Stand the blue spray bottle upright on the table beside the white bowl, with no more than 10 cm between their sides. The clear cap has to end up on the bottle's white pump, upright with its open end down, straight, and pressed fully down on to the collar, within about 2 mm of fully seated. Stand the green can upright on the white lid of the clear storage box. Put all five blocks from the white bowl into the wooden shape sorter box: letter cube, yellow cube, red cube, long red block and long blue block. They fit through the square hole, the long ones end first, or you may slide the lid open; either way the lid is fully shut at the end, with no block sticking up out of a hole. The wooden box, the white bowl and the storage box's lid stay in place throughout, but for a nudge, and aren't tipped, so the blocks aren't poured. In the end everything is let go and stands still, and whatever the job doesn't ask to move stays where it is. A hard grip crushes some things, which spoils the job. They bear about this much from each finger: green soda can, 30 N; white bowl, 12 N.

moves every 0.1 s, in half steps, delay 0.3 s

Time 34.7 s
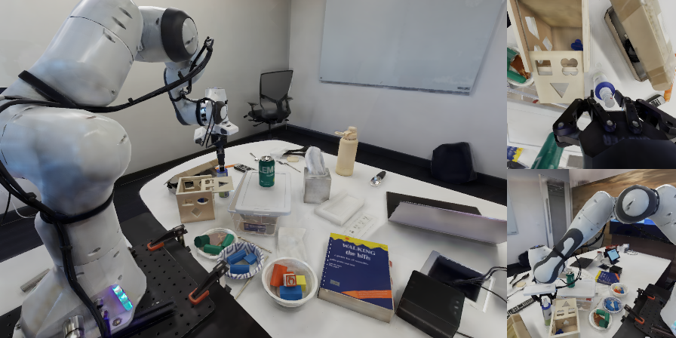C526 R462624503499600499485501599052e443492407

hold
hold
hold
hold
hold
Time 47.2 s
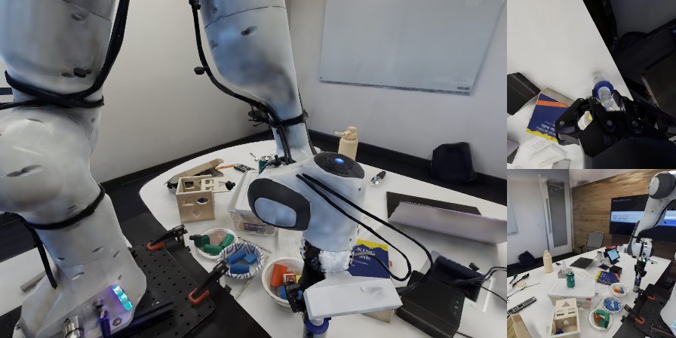C526 R530624331500600500401500489050e472465348

hold
hold
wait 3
R499454498
R499412498
R494388525
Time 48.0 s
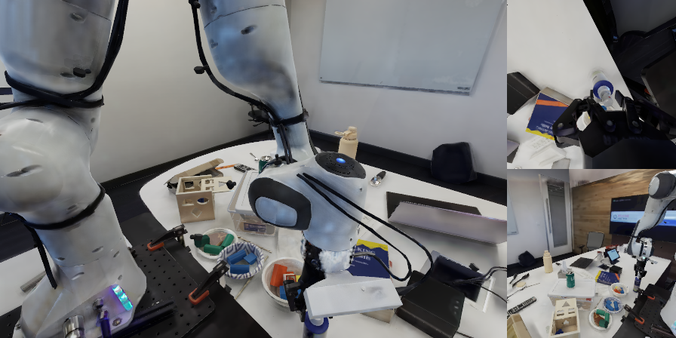C526 R530624331500600500401500489054e470464348

R486380558
R474424588
R467470603
R467506603
R470536593497502499494
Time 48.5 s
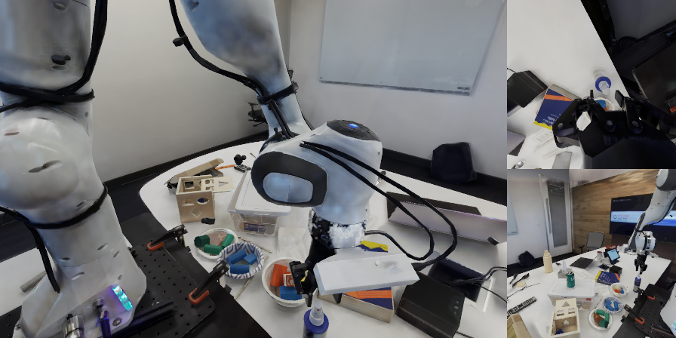C526 R532610333499600500401499488054e461458346

R479550588496502498494
R487560583496504498500
R492572578495504496500
R494580574493504497500
R500580568493504497500
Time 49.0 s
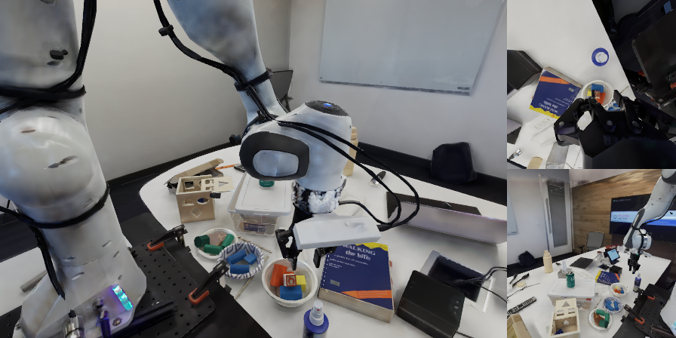C526 R526609351498600502401499487048e455455349

R505568551495504496500
R508560544495504496500
R509554537495504496500
R509548534497504495500
R508546533498504497500
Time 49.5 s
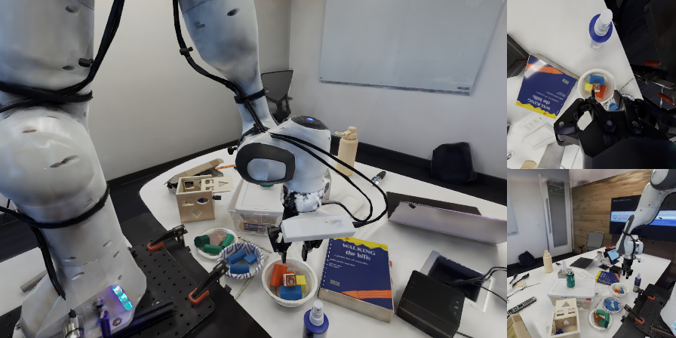C526 R523619364498600501401498487048e461460357

R508542528498504497500
R507538524498506497500
R507536519497506495500
R507534519497506495500
R506534517497504495500
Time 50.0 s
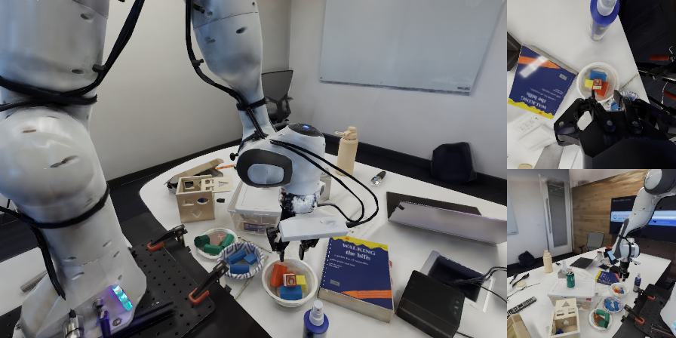C526 R523624370497600501401497487048e465463361

R506532517498504497500
R507528515498504497500
R506526510498504497500
R507522507498506497500
R506522506498506497500
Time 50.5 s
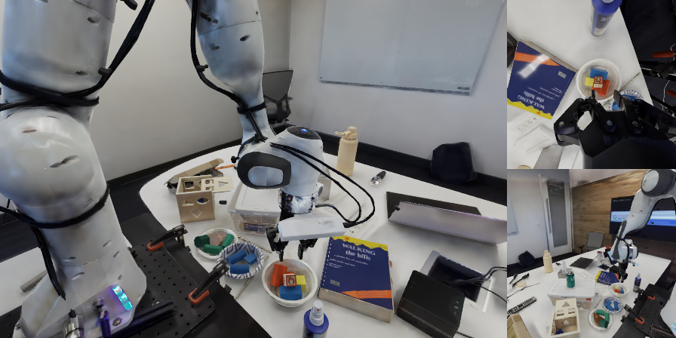C526 R523626372497600501401498487048e466465363

R505520504500504496500
R505520504500504496500
R502518503
R503514501
R504508500
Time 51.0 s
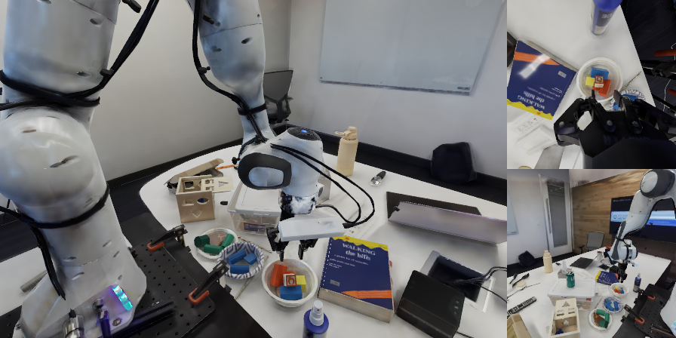C526 R523627373498600501401498488048e467466364

R504502500
R503496501
R500494500
R498496501
R497496499
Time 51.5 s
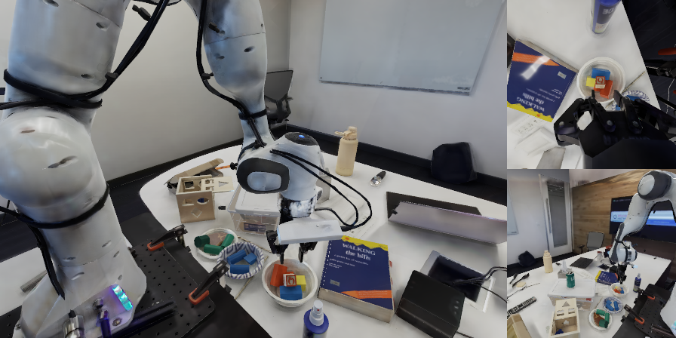C526 R523630373499600500401499489048e469468365

R497496499
R497496499
R497496499
R497496499
R497496499
R496524498499502498500
R494548494
R495552491
R495566489
R499568491
R505566497
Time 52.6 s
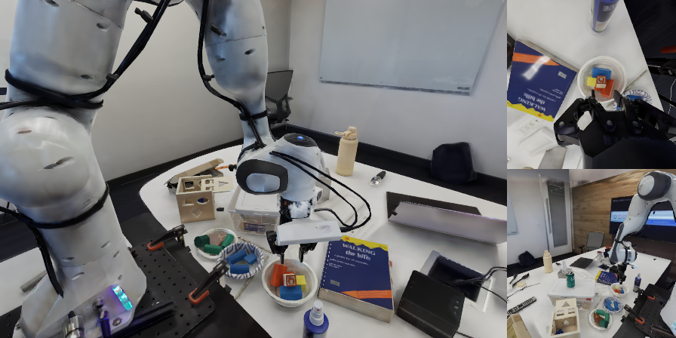C526 R523631374500600501400500490048e471469365

R509554499
R509548499
R509544499
R507540500
R507540500
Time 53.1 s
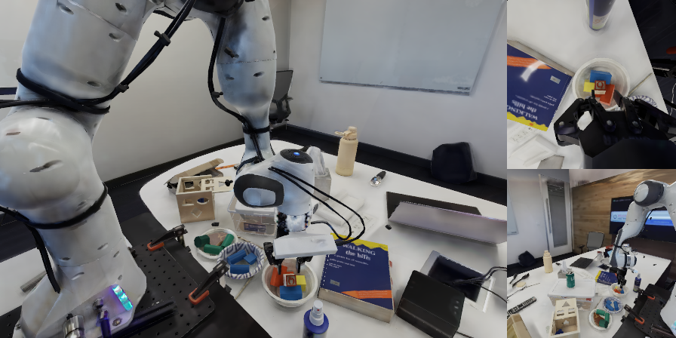C526 R522639372500600500400500491048e477474365

R507538500
R506538499
R506538499
R504532500
R503526498
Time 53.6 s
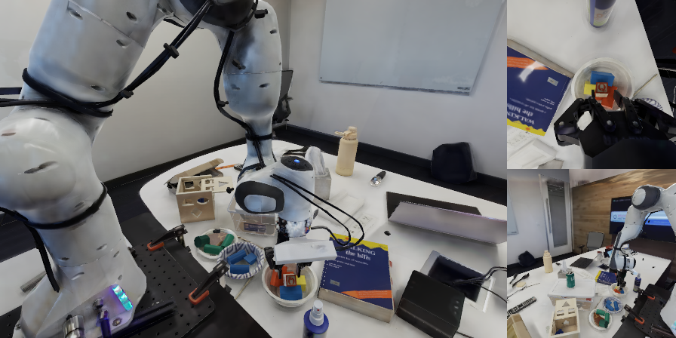C526 R522644373500600500400500491048e481478365

R504522500
R504518500
R503516498
R503516498
R503516498
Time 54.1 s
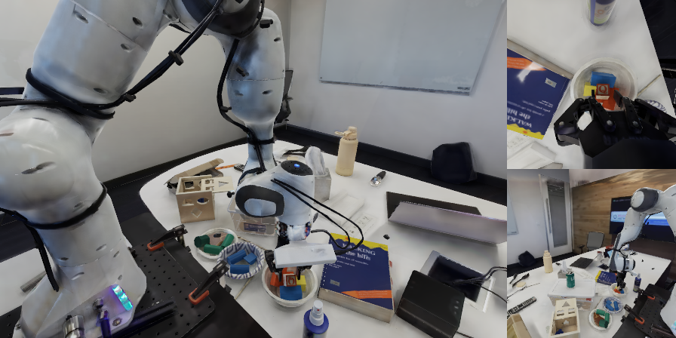C526 R523646373500600500400500491048e482481365

R502512499
R502508499
hold
hold
R500496500
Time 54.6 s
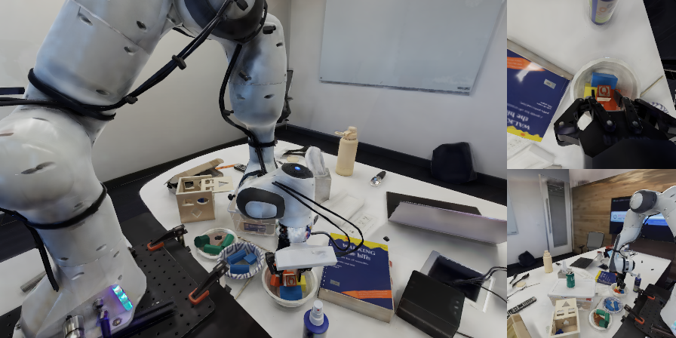C526 R523648372500600500400500490048e483482366

R500496500
R498496501
R498496501
R498496501
R498496501
R498496501
R498496501
R500496500500502500460
R499496498500502500460
R499496498500500500460
R500496500500500500466
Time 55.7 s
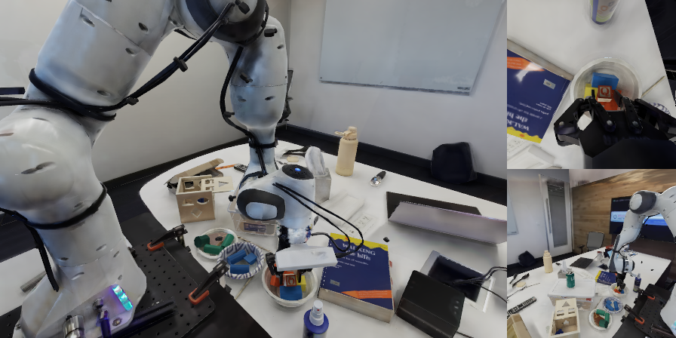C526 R523649372500600500400500490046e484483366

R498496501500500500470
R497496499500500500470
R497496499500500500470
R497498499
R497498499
